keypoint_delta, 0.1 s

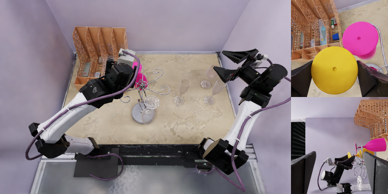R 319 515 460, -55 0 84, -2 100 -1, 88. L -108 581 446, 4 38 92, 96 25 -14, 75. Camera 951, 0 87 49, 100 0 0

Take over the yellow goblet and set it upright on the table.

R500500500500495500500504500 L518498493465483508542506497
